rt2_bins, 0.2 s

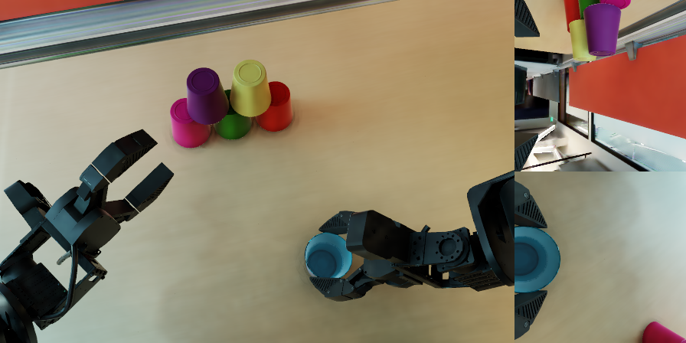R 255 -89 74, 23 52 -82, 90 -43 -1, 77. L 423 107 233, 57 -82 0, 0 0 100, 107. Camera 159 38 771, 35 -7 -93, -21 -98 0

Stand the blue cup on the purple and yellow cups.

0 133 129 150 128 129 124 102 128 128 128 128 128 128 0
